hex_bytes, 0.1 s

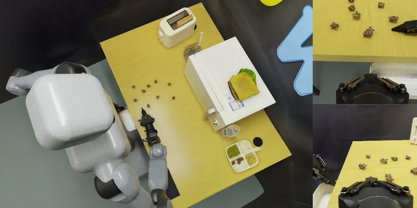R -91 1356 320, -35 25 90, 93 -1 37, 0. L -207 1413 333, 63 73 25, 41 -4 -91, 1. Camera 1361, 0 97 25, 100 0 0

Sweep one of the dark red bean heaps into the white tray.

80C79183087F7F17E3FFF800800800800800800FFF
